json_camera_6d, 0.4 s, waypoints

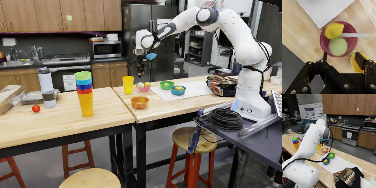R 4 -142 1481, 1 93 36, -33 35 -88, 68. Camera 510, -1 -94 -35
{"arm": {"position": [0.004, -0.142, 1.481], "rotation": [0.945, 0.114, -0.306, -0.326, 0.347, -0.880], "gripper": 0.068}}

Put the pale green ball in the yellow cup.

{"arm": {"position": [0.000, -0.073, 1.506], "rotation": [0.953, 0.091, -0.289, -0.302, 0.333, -0.893], "gripper": 0.068}}
